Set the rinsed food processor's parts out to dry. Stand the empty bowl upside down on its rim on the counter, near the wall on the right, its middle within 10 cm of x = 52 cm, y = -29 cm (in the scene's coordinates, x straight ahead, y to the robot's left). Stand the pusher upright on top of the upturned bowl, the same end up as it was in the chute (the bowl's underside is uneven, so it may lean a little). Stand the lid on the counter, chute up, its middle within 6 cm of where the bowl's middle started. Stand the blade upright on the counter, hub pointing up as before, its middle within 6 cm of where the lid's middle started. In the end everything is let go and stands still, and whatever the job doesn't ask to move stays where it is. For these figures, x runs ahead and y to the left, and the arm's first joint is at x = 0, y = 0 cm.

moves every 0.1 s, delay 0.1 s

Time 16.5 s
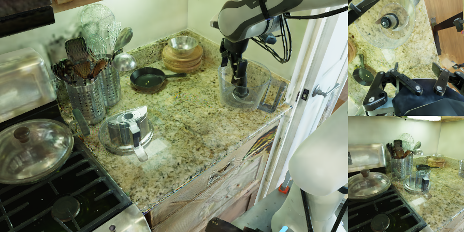C541 R539644467496599510529511405088e589533360

R458500483496497497500
R458500483496497497500
R458500484496498496500
R458501484496498496500
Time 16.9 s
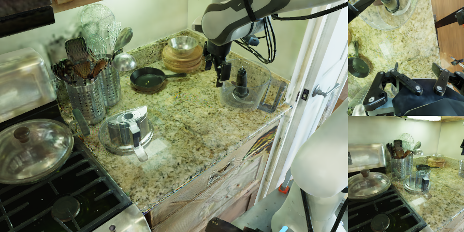C541 R525645462496600508534509407088e585533362

R458501484496497496500
R457501484496497496500
R457501484496497496500
R457500484496497496500
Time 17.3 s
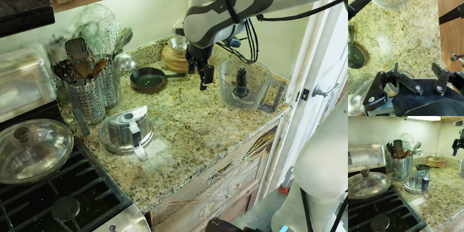C541 R511645458496600506540507409088e580533366

R457500485496497496500
R457500485496497496500
R458501485496498496500
R457502485497498496500
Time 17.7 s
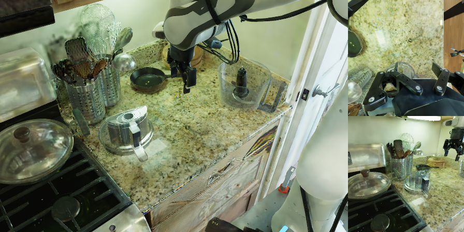C541 R497645453497600504546505411088e574534369

R457503485497498496500
R457503485497498496500
R458505484497499496500
R459507484497500496500
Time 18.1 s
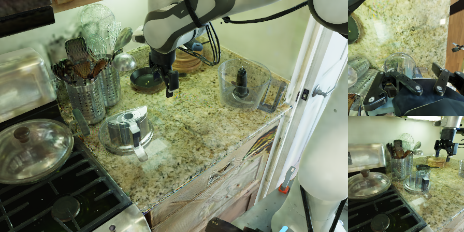C541 R483647449497600503550504414088e567535372

R462508485497500496500
R472507489497501497500
R477507491498502497500
R482506492498503497500
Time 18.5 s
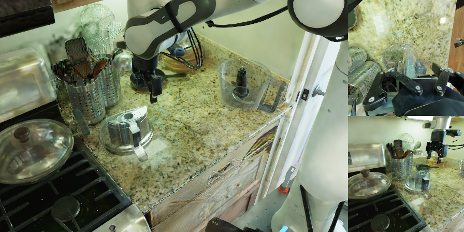C541 R472649445497600501552502415088e560537374

R484505492499503497500
R486504492499503497500
R489503493499503497500
R491502494499503497500
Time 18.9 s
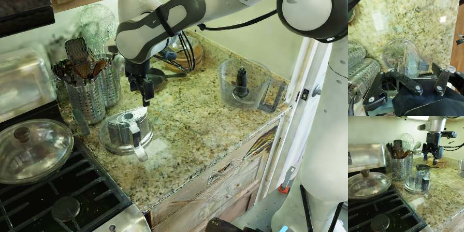C541 R467651443498600501552502415088e557539376

R493502495499503497500
R493502495499503497500
R494502495499503497500
R495502495499503497500
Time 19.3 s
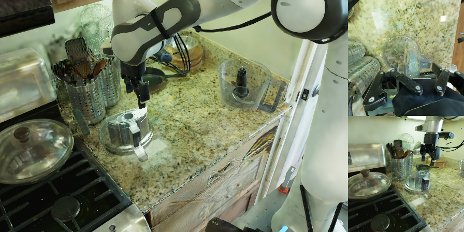C541 R464652442498600501552502415088e555540376

R497501496499503497500
R500500497499502498500
R502499497499502498500
R503498497499502498500
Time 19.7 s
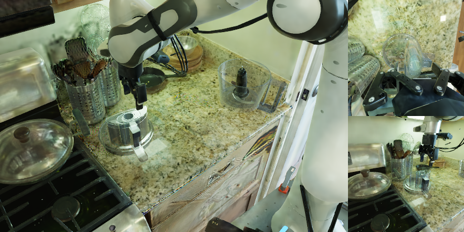C541 R463653442498600501552502415088e554540377

R502498497499502498500
R503498497499502498500
R503498497499502498500
R503498498
R502499500
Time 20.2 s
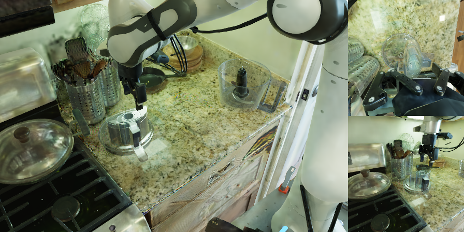C541 R463652441499600500551500414088e554540377

R502499501
R502500502
R502500502
R501500502
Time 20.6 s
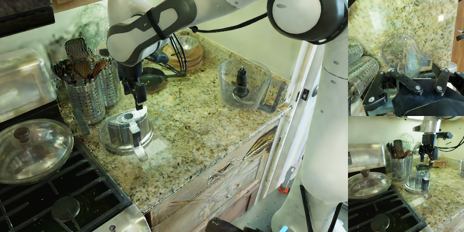C541 R463652441500600499550500413088e554540377

hold
hold
hold
R501512501501501499500
R501525501
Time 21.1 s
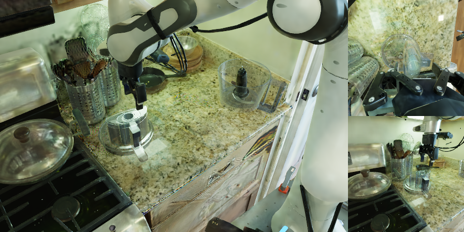C541 R463652441500600500550500413088e553540377

R501538501
R500548501501502501500
R499549501501502502500
R499545501501502502500
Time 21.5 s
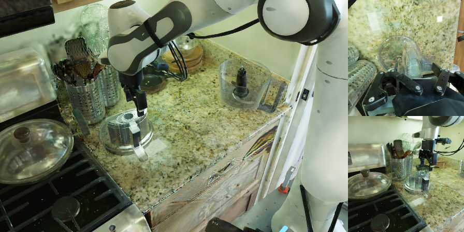C541 R464663441502600499549498413088e550543380

R499536501501502502500
R498528501501502503500
R498518500502502503500
R498511500502502503500
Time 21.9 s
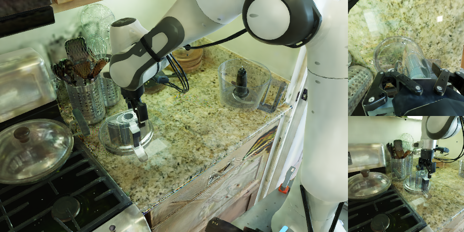C541 R464673442503600499548498412088e546545382

R499506499501501503460
R499503499501501503460
R499502499501501503460
R499502499501501503460
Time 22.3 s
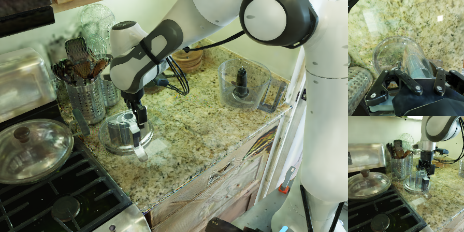C541 R464673441503600499547498412066e545546383

R499502499501501503460
R499502499501501503460
R499502499501501503460
R499502499
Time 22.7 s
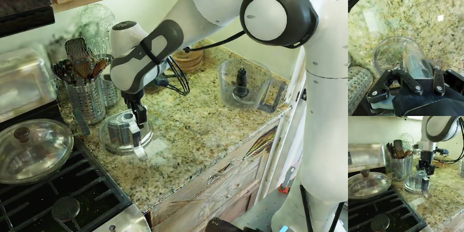C541 R464673442502600499547499412066e545545382

R500502499
R500502499
R500502499
R501501499
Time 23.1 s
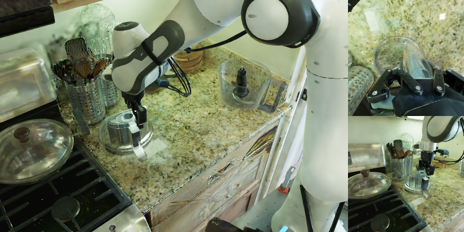C541 R464674442500600500547500412065e546545382

hold
R501499499
R501498499
R501492499
R501486499
R501476499
R501467499
R501467499
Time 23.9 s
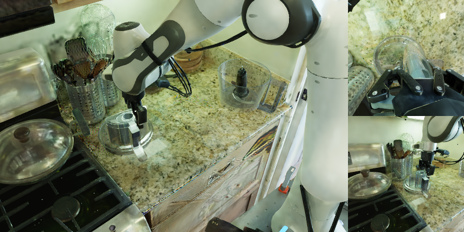C541 R464673442500600500546500411065e546545382

R501468499
R502472498
R503476498
R503478498
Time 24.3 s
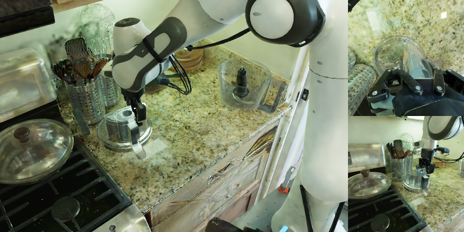C541 R463671442499600501546501411065e547544381

R503479498
R502480498
R502485499
R501492500
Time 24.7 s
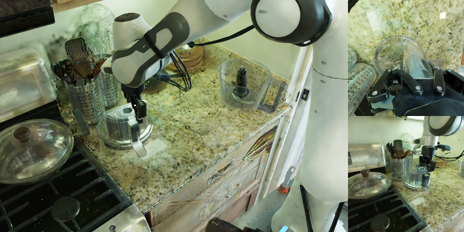C541 R464666441499600500546501411065e549543380

hold
R499504501
R499505502
R498505502
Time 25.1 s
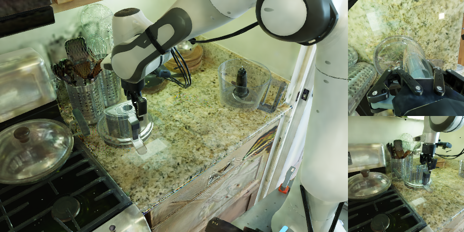C541 R464664441500600500546500411065e550542379

R498505502
R498504503
R497503503
R497501503
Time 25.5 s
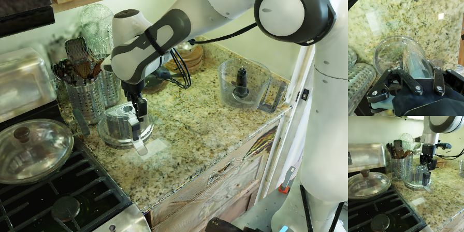C541 R464665441500600499546499411065e550543380

R498500502
hold
hold
hold
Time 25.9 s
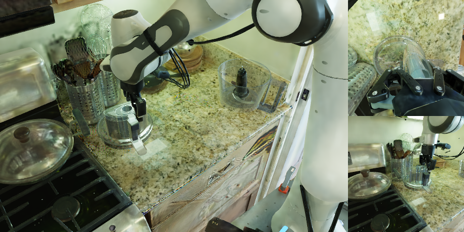C541 R464665442500600500547500411065e549543380

R515500504
R529500509
R529500508
R539498509500498500490
R545496509
R548495508501497502490
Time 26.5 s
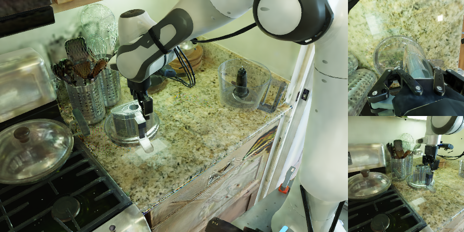C541 R472667446502600499546498411065e552542381

R552495508501498502490
R554495507501498502490
R555495507501498502490
R555495507501497503490
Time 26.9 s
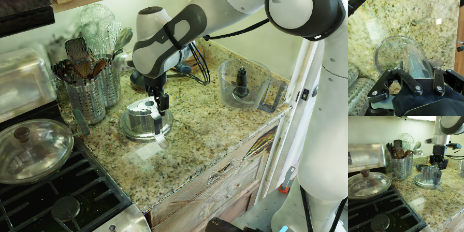C541 R485666450503600499547498412065e557540380

R554495507501497503490
R554495507501497503490
R553495506501498503490
R553496507502498503490
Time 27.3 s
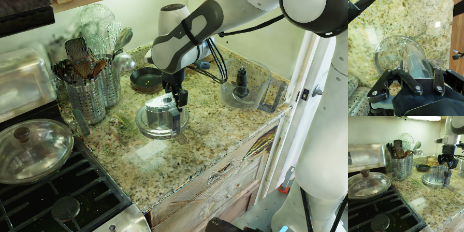C541 R500666455502600498548497412065e563538378

R552496507502498503490
R552496506502497503490
R550496506501497503490
R545496504501498502490
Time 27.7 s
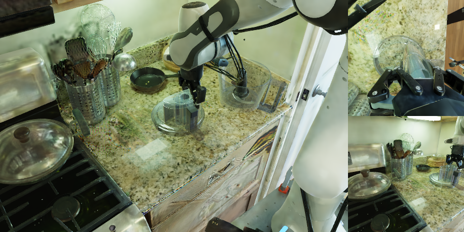C541 R515666459502600499548498412065e568536377

R532496501502498502490
R524502499502498502490
R518507497502498503490
R516510497501498503490
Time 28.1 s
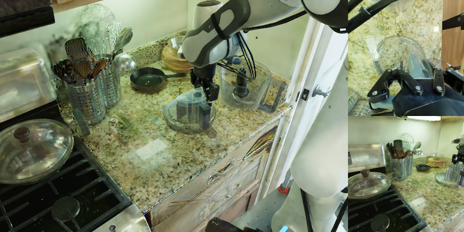C541 R523667461502600499549498413065e571536376

R514510497501498503490
R510510498501498503490
R505510498501499503490
R502511497
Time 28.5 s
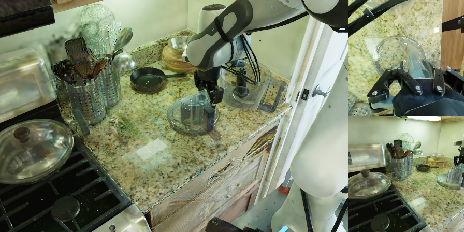C541 R526669461502600499550498413065e571536376

R500512497
R500509497
R499509497
R499509497
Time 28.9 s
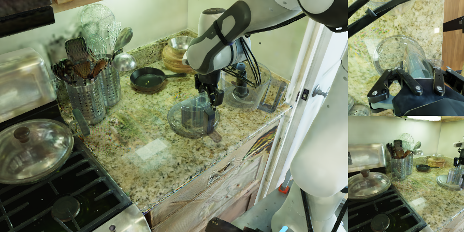C541 R526672461503600500550498413065e570536377

R499507497501499503523
R499505496500499503523
R500504495500499503522
R500505494500500502516
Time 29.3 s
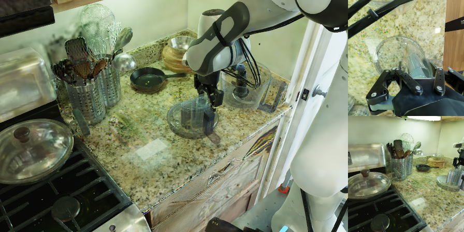C541 R525672462502600501550500413080e570536378

R501506493499500502507
R502507492
R502507492
R503506494
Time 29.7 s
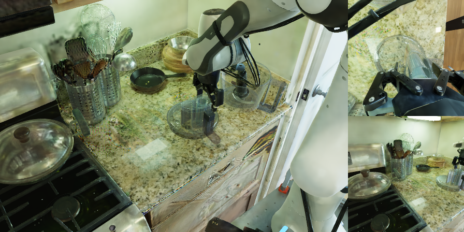C541 R525673461501600500550500413087e570536378

R502504495
R502502498
hold
hold
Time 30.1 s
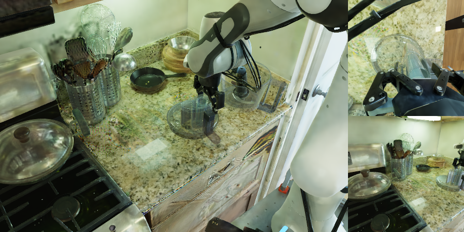C541 R526674460500600500550500413087e570536377

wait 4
R500478500
R500457500
R501437499
R503424499
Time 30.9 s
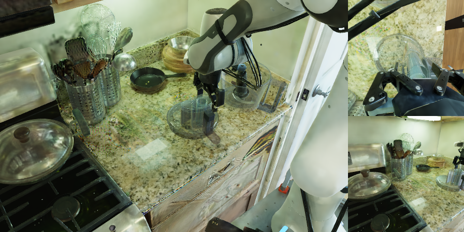C541 R525667460498600500550501414087e574535374

R511422506501498497483
R519427513502497495483
R529451523502494493486
R534473530502492492495
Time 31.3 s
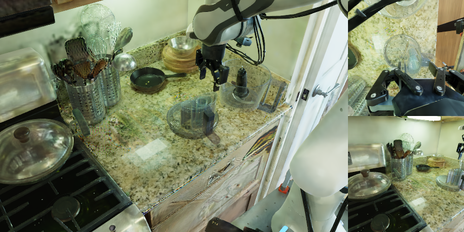C541 R527645463498600503554504416070e582533366

R537490534502491492500
R538501537502490491500
R537506539502490490500
R535508542503489490500
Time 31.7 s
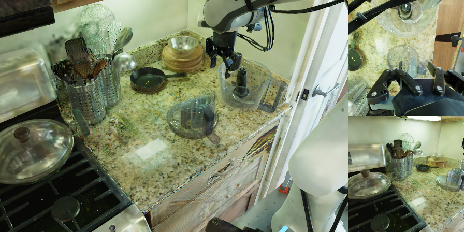C541 R538642471502600507562504421070e583533365

R534509545503489491500
R533509547504489491500
R531508545504490492500
R524507537503492493500
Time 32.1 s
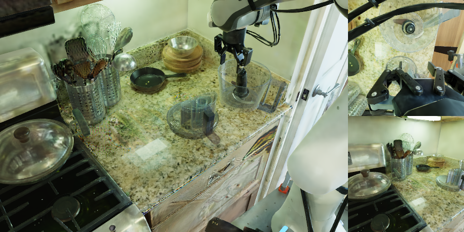C541 R548643481506599510570503429070e582534369

R520506533503493493500
R517505529503494493500
R516505527503495494500
R515505525502495494500
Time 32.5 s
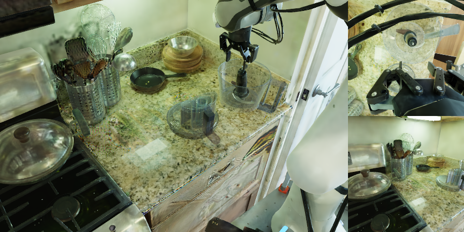C541 R553644488508599513574503433070e580534373

R513505523502496495500
R511504521501497495500
R510504520501497495500
R510504519501497495500
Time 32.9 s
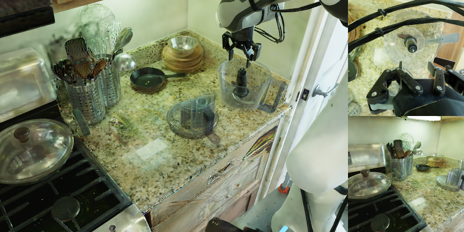C541 R556645491509599515577502436070e579535375

R510504519502497495500
R509504518502498495500
R507504515501499496500
R505503513501499496500
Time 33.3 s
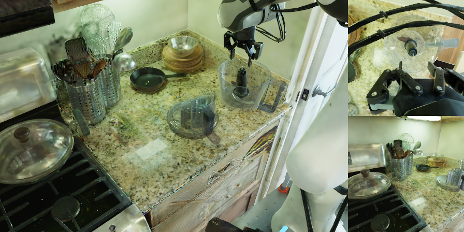C541 R558645493510598516578502438070e579535376

R504503512501499496500
R503503511501500496500
R503503510500500496500
R503503510500500496500
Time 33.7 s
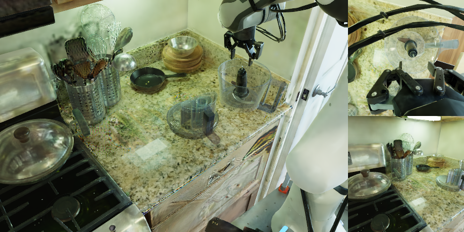C541 R558645494510598516579502438070e578535376

R503503509
R502502506
R501501503
hold
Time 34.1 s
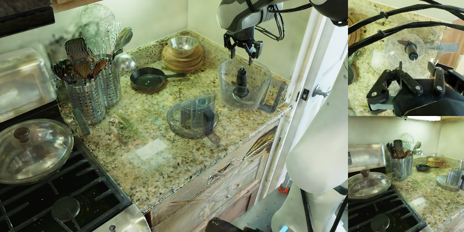C541 R559646496513598517579500439070e577536378

R500499498
R500498497
R500499496
R499499496
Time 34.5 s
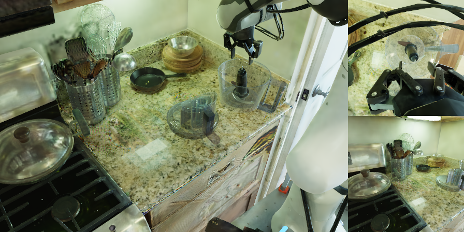C541 R559646497513598517579500438070e576536379

R499499496
R499499496
R499499497
R499498497
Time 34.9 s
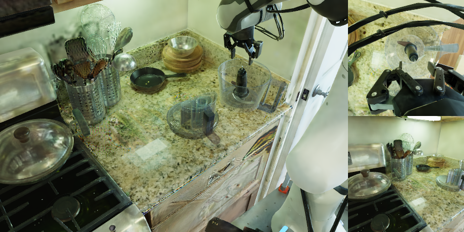C541 R559646496514598516578499438070e576536379

R499498498
R500498498
hold
hold
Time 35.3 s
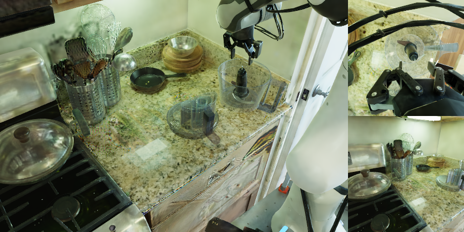C541 R559646496513598516578499438070e577536379

hold
hold
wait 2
R502513501
R504526503500501501500
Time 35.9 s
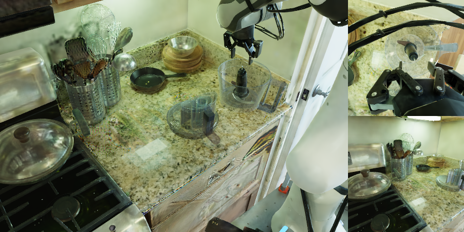C541 R559646496513598516578499438070e576536379

R506539506
R506548511501502501500
R505550514
R504548516502502501500
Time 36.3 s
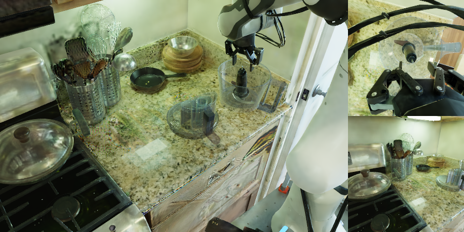C541 R561656495514598514577498437070e574537382

R504540516502502502500
R504533515502502502500
R503522513502501502500
R502514511
